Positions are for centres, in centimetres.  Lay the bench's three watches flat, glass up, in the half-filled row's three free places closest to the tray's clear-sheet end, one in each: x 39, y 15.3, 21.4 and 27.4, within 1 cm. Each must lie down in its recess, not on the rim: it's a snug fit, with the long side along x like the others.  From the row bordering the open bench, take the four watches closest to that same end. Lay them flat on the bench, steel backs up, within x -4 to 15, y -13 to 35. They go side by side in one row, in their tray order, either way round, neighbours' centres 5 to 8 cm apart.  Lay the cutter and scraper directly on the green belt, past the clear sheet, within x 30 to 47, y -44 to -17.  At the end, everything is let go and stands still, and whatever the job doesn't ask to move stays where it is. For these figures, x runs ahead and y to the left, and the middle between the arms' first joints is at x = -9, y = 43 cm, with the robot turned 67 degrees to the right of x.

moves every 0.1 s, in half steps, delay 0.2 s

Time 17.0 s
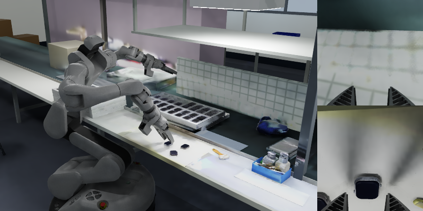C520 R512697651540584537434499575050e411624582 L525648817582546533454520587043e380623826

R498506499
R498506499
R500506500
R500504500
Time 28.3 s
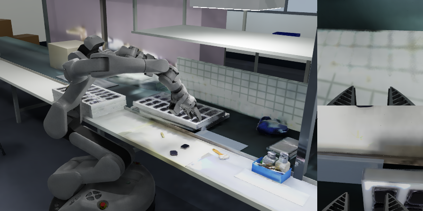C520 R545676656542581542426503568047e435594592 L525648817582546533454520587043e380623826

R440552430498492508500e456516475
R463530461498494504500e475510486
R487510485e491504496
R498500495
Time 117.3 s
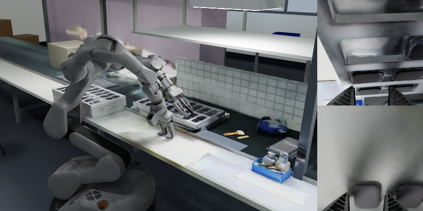C520 R514700674528591532426499567046e438574603 L541674683560565453567491573044e488615805

R494474493 L497506503e501482503
R494476493 L499500502
R494478495 L497504501
R495480496 L495506502
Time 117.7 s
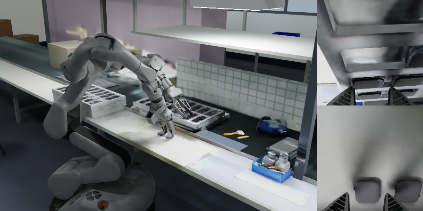C520 R513696673528591532426499567046e436572602 L540674683560565453567491573044e487614806

R495480496 L495506502
R495482496 L497504501
R495484496 L497504501
R495486497 L497504501
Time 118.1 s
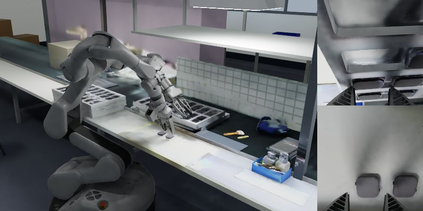C520 R513693672528591532426499567046e434570602 L540675683559565453567492573044e487614807

R496488498 L497504501
R496494498 L498506504
R498496499 L498506508e496486505
L499506511e495486506
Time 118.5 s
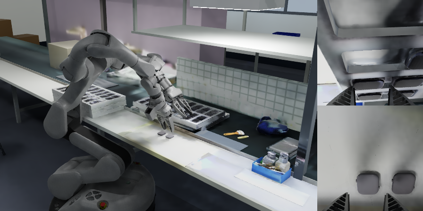C520 R513691672528591532426499567046e433569602 L540675684559565452567492573044e487613807

L503504512
L504504511
L504504511
L505504509
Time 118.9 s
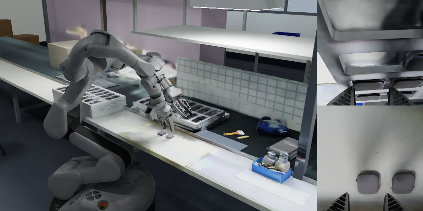C520 R512691672528591532426499567046e433569602 L540675684559565452568492573044e486611808

L504504506
L505502504
L505502503
L505500503
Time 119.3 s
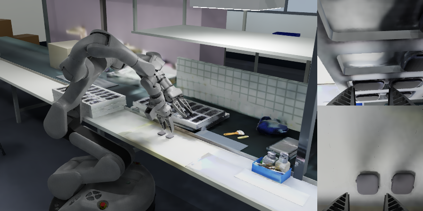C520 R512691672528591532426499567046e433569602 L540675685559565452568492573044e486611808

L505500503
L504500502
L500502500499498502500
L496502498496498505500
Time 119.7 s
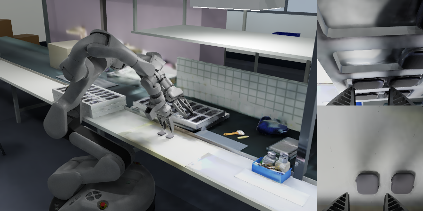C520 R512691672528591532426499567046e433569602 L541674685559565452568492573044e486611808

L496502498494500508500
L495502497492500507500
L498500499492498507500
L498502499496500505500
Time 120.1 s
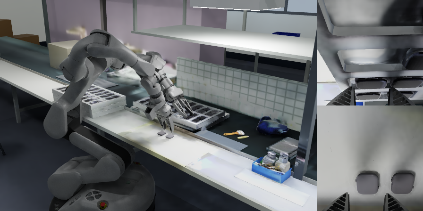C520 R512691672528591532426499567046e433569602 L541675684557565450568497574044e485611809

hold
hold
hold
hold
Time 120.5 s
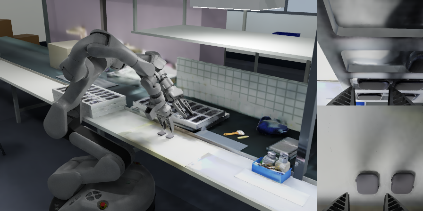C520 R512691672528591532426499567046e433569602 L540675684556565449568500573044e484610810

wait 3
L500502500
L499504502
hold
L500502500
L500504500
L499506502
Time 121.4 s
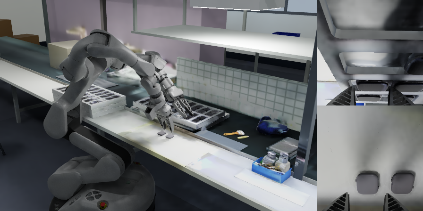C520 R512691672528591532426499567046e433569602 L541675684556565449568500574044e484611810

L501506503
L500506504
L500506504
L501506503e498512499
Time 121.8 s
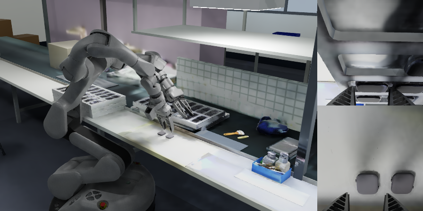C520 R512691672528591532426499567046e433569602 L541676684556565449568500574044e483611811

L499506502e500514500
L497512503
L501506503
L501502503502498501495
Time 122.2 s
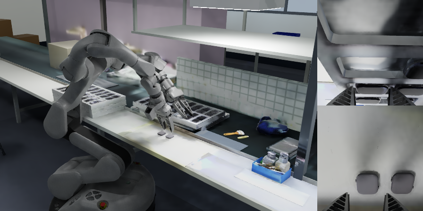C520 R512691672528591532426499567046e433569602 L541677684555565448568500573044e483612811

L501502503502500501495
L500502500500500500492
L500502500500500500495
L500502500500500500495
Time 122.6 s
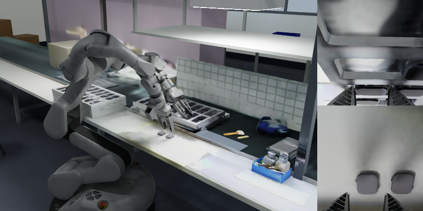C520 R512691672528591532426499567046e433569602 L541677685556565449568500574043e483612811

L499500502500500500506
L497500501
L498502499
L500500500
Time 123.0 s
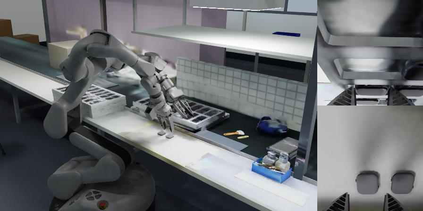C520 R512691672528591532426499567046e432569601 L541677685556565449568500574043e483612811

hold
R511490496508502497507 L500482500
R519478491517504492507 L500464500
R526476488525508489500 L503460497490494511500
R521478492527508490500 L503466497483490523500
R519480493528508491500 L508472497480488528500
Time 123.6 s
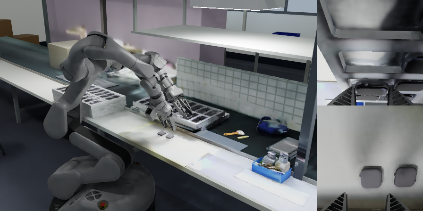C520 R515687671532586540428495569052e428572596 L540673685553567448567504574043e483611811

R516482494529510489500 L511474496480486528500e493502506
R516484494529510489500 L510476492480486528500e497510503
R515484496528508491500 L502492490480486533500
R516486494528508491500 L506488487479486532500
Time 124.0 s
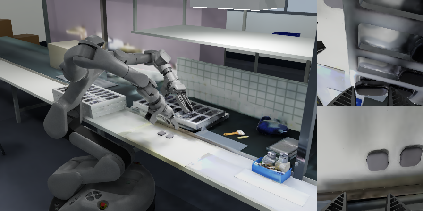C520 R519682669542572555432485572052e417582587 L541668684543570443554531578043e481609813

R518486491527510488500 L509486486478486529500
R518486491527510488500 L509490485479486530500
R516484494528508491500 L511492485479486530500e504524495
R517488492528508491500 L508494482479488530500e504528495
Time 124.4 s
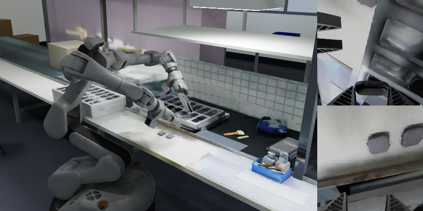C520 R523678668550556566435475572052e409592582 L542666681533569436538553576043e481611812

R516490490527510490500 L501508483480488533500
R514492489528510493500 L507500481479486532500
R513492491528508491500 L510498483479486532500
R518490491528510491500 L508498484479486532500
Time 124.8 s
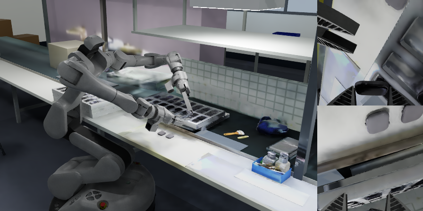C520 R526674667557541571437466570052e405601581 L543666678525566429520568571043e482614811

R516490490528510493500 L508498484479486532500
R515490492528510491500 L508498484479488530500e503534495
R515492492528510491500 L510498483479488530500e501536494
R512496492526508492500 L503504484480488533500
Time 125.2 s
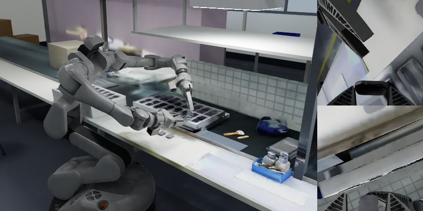C520 R531669665565519574438456565052e404610580 L545665674517559421495581559043e483618810

R511498494523508493500 L506496487482488529500
R506504496517506497500 L506494492487490518500
R505504498514504498500 L506492492488492516500
R508496497516504494500 L504488491486492520500
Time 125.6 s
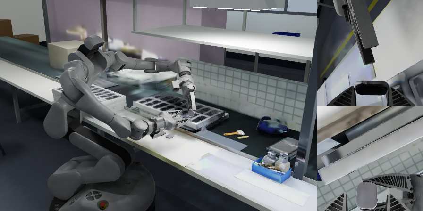C520 R533667664568506573439450562052e405616581 L545666672513553416477584550043e483622810

R507498499518504495500 L509488491486490520500
R503506499512504499500 L507490494490494511500
R503504499510504498500 L504490495491494509500e496518498
R505496498511504496500 L503488493490494513500e496520498
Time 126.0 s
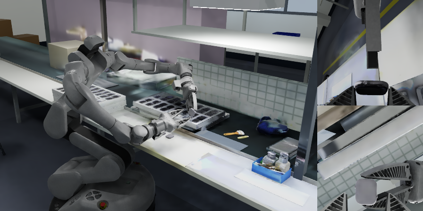C520 R535665663571495570439446558052e407622582 L546664671511547413465584541043e482625810

R504500500511504496500 L499500493491496515500
R504500500511502496500 L504498495491494514500
R503504499510502498500 L504494495492494512500
R503504499507502499500 L503492497494496508500
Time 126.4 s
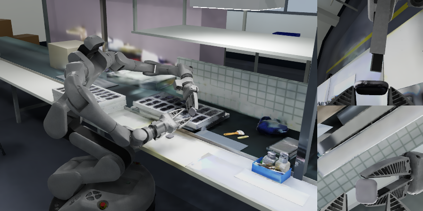C520 R537663663572488568438444555052e408624582 L546664670510544411456583535043e482627809

R502502501 L503490497495498506500
R504500500503502499500 L505490498495496506500
R505498498504502500500 L505492498496496505500
L503492497496498505500
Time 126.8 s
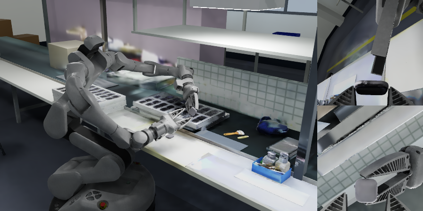C520 R538663662573485567439442554052e410627583 L546663669510541409451581532043e482627809

R502502501503500499500 L503492497496498505500
R503500499 L503492497496498505500
R503502499503502499500 L503492497496498505500
R503500499e497516503 L505492498496496505500
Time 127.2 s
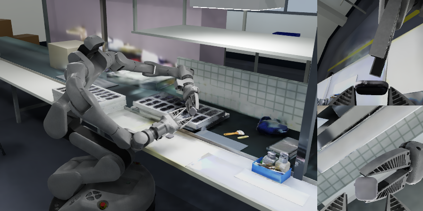C520 R538662662573483566438441553052e410628583 L546663669509540409448580530043e482628809

R502502501503502499500 L505492498496496505500
R497510501504500502500 L503492499
R499506502 L503490497497498503500
R503502499503500499500 L505490498496498505500
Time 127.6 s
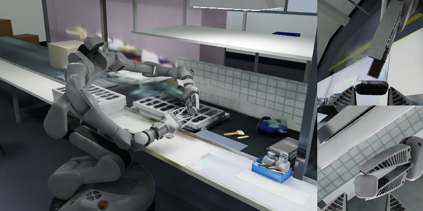C520 R539661662573481565438441552052e410629584 L546663668510539408446579528043e482628809

R502502501 L505490498496498505500
R502504501503502499500 L503492499
L503494499
R499504502 L503492499
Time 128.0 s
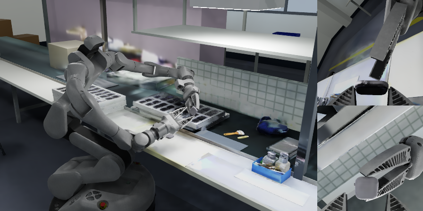C520 R540661662573479565438440551052e410630584 L546662668509538408444578526043e482629809

L503492499
L503494499
hold
hold
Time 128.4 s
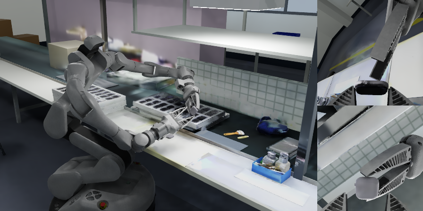C520 R540661662574479564438440551052e411631584 L547662668510537408443578526043e482629809

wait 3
R507498508
R517498517
R521496521
R521496521
R514498513
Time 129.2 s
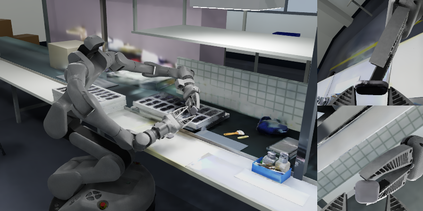C520 R542660665574479564438440551052e413631585 L547662668510537408443578526043e482629809

R509500509
R508500506
R505498503500500500495
R503500499500500500495
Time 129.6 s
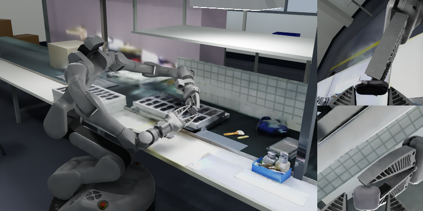C520 R545660667573479565438440551052e416632586 L547661668510537408443578526043e482629809

R501500498499500502492
R500500500499500502492
R499498502500500500492
R499500502500498500492
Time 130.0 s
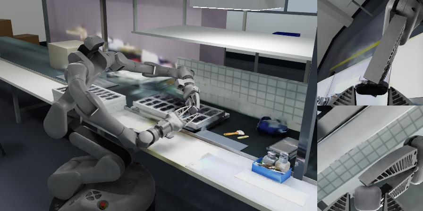C520 R545660667574480564439440551038e416632586 L547661668510537408443578526043e482629809

R499500502500498500492
R499500502500500500492
R499502502500500500495
R500500500500500500495
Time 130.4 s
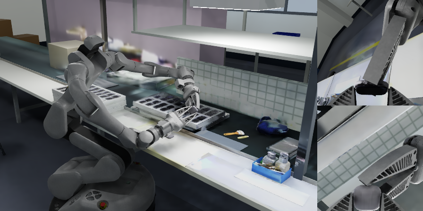C520 R545660667574479564438440551035e416631586 L547661668510537408443578526043e482629809

R500500500500500500506 L500500500500500500514
L500500500500500500513
L500500500500500500508
hold
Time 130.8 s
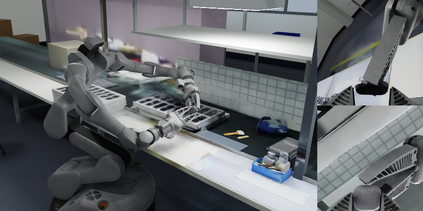C520 R545660667574479564438440551035e416631586 L547661668510537408443578525053e482629809

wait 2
R491502491495498502500 L503500503506502492500
R483502483487496505500 L504500506510506483500
R484496477485496504500 L503500508514508480500
R488492479482496505500 L505504509517510477500
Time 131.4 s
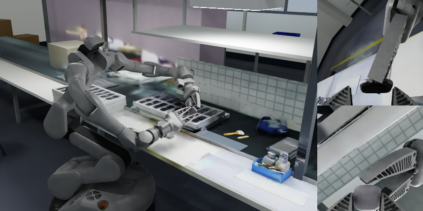C520 R542662665573485567439441553035e413628584 L547661669510540409450581530054e482627809

R485502484475494506500 L507504510520512472500
R484500486472492507500 L507504508521514470500
R487500485472492507500 L507504508522512471500
R487502490472492507500 L507504508522512471495
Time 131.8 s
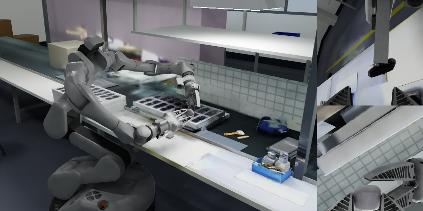C520 R539664663569502572440447560035e408620582 L549661670512550414469584545054e484625807

R488504492472492507500 L506504507521514470495
R489506495472492507500 L505506504521514470492
R489508495472492507500e492472498 L506510505521512470495
R490510498472492507500e496472498 L504510502521512470500
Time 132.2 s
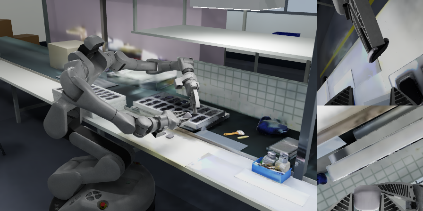C520 R536667662565518574439454565035e406613581 L550662671515558420489581557046e487622806

R490514498474492508500 L504512502522512471500
R489514499474492508500 L504512502523514469500
R488516501472492509500 L504510502521514468500
R490516502472490509500 L502510501521512470500
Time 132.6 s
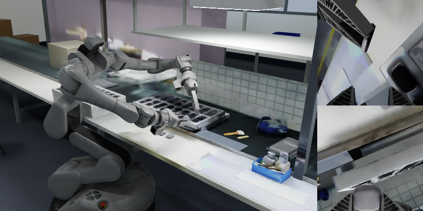C520 R533672661558539571438464570035e407605581 L551664672523566428514571570044e489620803

R490518502472490507500 L502512501522512471500
R493520501471490506500 L502512501522514471500
R492520503472490509500 L502510501521514470500
R492520503472490509500 L502512501521512470500
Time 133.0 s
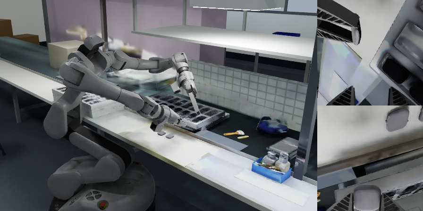C520 R531676662552554567436473572035e411598582 L552666672530570435531557576044e491619801

R495518502472492509500 L502514501521512470500
R495518502472492509500 L502512501521512470500
R495518502472492509500 L501512503523512469500
R497520501472492509500 L502510501523512469500e510486489
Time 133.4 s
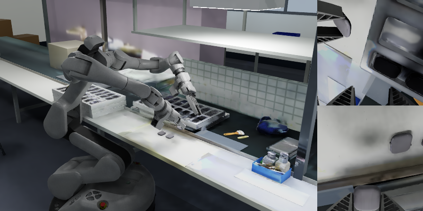C520 R528682662543570557433482572035e419590586 L552668672540571442548537579044e493619799

R497520503472490507500 L502508501521512470500e510484489
R495520502472490507500 L507500503519512469500
R495520502472492509500 L505508504521512468500
R497522503472492509500 L504510502521512468500
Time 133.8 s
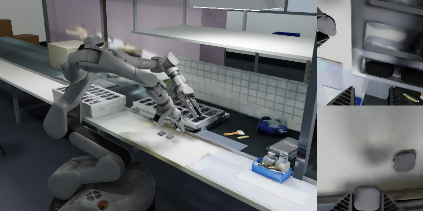C520 R527687662535582544429492570035e429582592 L552670672551569448561514578044e495618796

R497524503473492510500 L500508500521512470500
R497526503484494506500 L501506503512508484500e506486492
R497528503 L500502500504502495500e503480499
R497530503 L512490503
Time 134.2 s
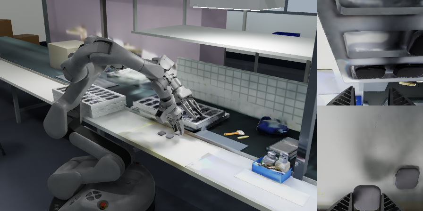C520 R526692663528591532426500567035e437578599 L551673671558566453568493573044e496618794

R497530503 L507494503
R496532505 L505500504
R496530505 L503502503
R497522503 L503506503e501484503
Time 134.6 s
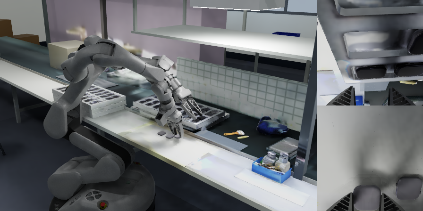C520 R526697663528591531426500567035e439579600 L552672671559565453567492573044e496615794

R497516501 L502508501e501484503
R500508500500500500514 L507496499
R500504500500500500513 L503502499
R500502500500500500508 L497506503
